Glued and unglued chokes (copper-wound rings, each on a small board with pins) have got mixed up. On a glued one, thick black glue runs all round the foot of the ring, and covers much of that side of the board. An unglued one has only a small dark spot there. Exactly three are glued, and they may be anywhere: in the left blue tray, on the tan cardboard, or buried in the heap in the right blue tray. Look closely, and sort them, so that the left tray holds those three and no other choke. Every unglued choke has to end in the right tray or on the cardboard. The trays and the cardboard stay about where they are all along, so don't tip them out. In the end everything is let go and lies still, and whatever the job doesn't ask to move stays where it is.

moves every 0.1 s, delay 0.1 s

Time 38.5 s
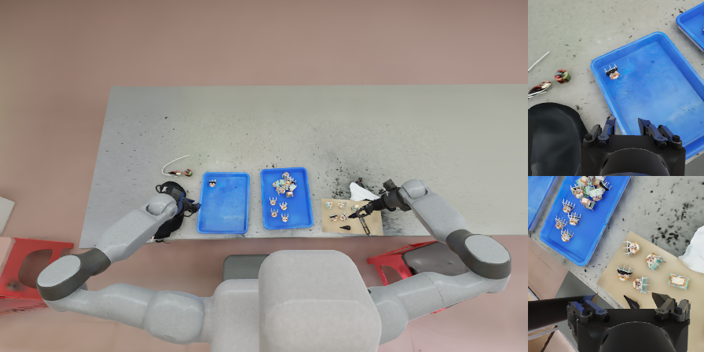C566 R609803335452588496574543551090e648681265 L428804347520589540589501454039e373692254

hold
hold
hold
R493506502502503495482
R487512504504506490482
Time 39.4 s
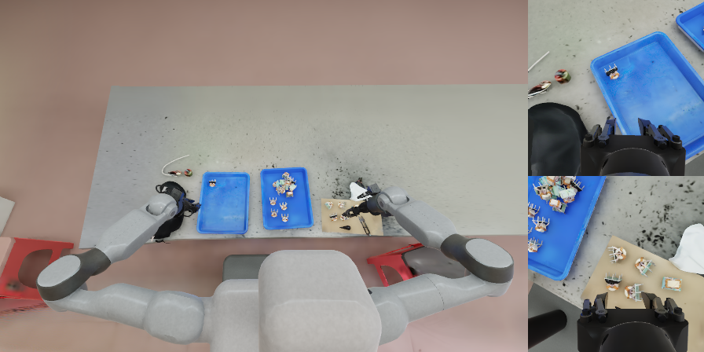C566 R604810338472596509588522542057e648681263 L428804347520589540589501454039e373692254

R473514498502505487500
R475513495501502492500
R486508498501500496500e487491526
R492504496e491490515
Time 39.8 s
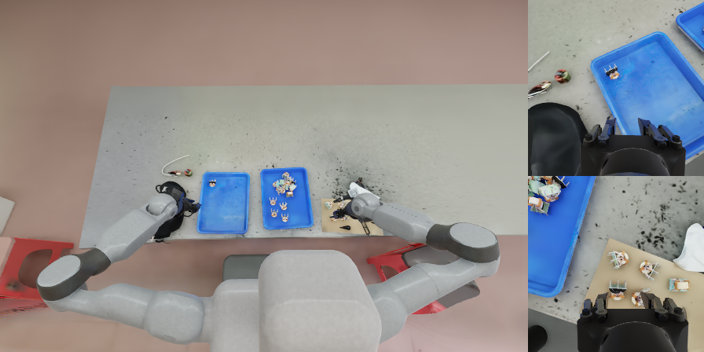C566 R596816339493598517595501533055e644680275 L428804347520589540589501454039e373692254

hold
hold
hold
hold
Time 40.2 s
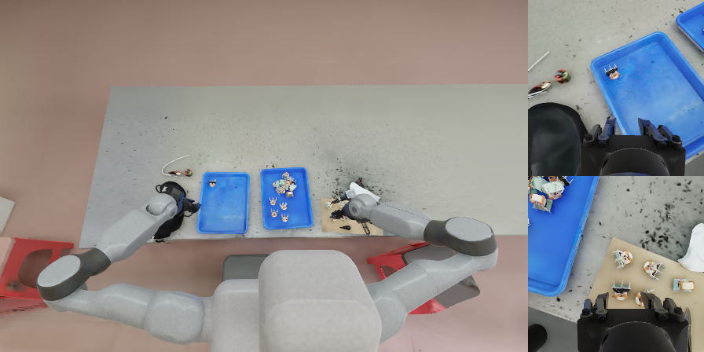C566 R595817338494598517594500534055e642678278 L428804347520589540589501454039e373692254

hold
R499509493499505500485
R499519487499509500485
R498527491499506500490
R498530498e485507526
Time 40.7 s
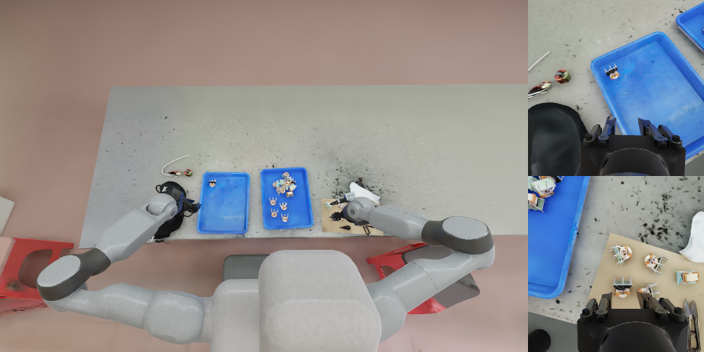C566 R594822336495598516597501526042e641679280 L428804347520589540589501454039e373692254

R499525503e484505526
R501521501
R501512500
R501506500
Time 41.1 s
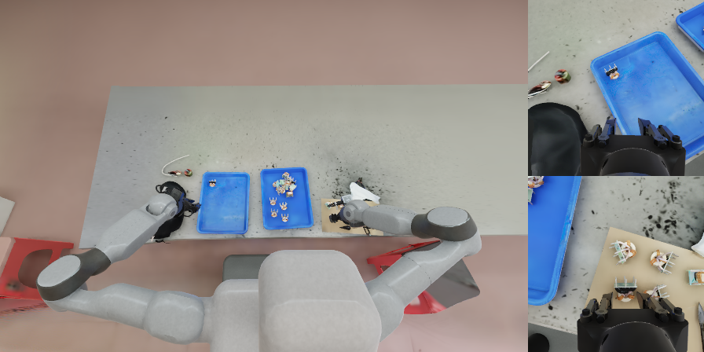C566 R594831336495599516597501525041e636682288 L428804347520589540589501454039e373692254

R500501502500500500460
R500500502500500500460
R499500501500500500472
R499500501500500500475
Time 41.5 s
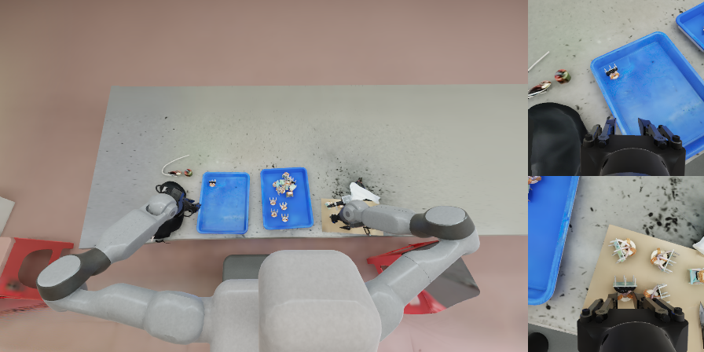C566 R594831336495599516597501525026e636682288 L428804347520589540589501454039e373692254

R500500501500500500475
R500500501500500500475
R500494500
R500489500
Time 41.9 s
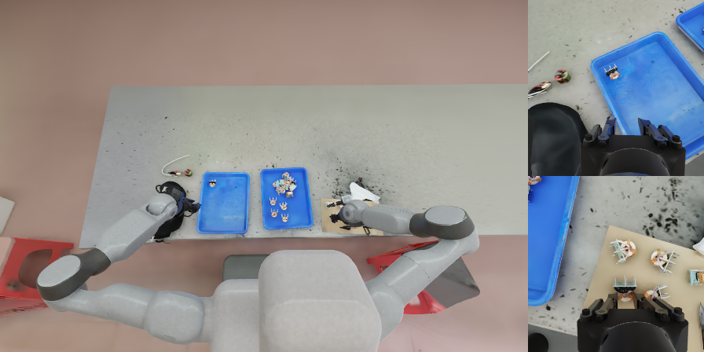C566 R594831336495599515597501525026e636682288 L428804347520589540589501454039e373692254

R500482501
R501478500
R501476501
R502477501e502482492
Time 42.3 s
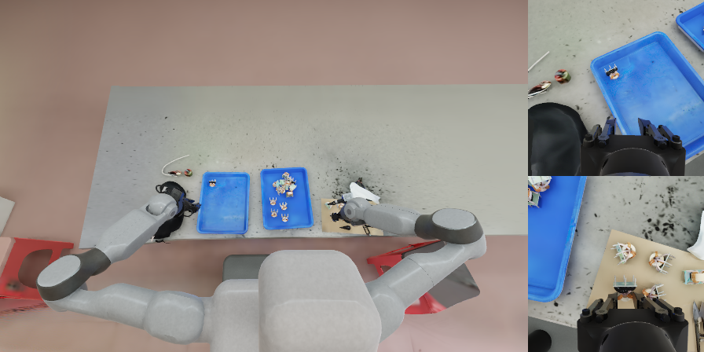C566 R593824336495599515597501526026e638679285 L428804347520589540589501454039e373692254

R501486501e499487498
R501494501
hold
hold
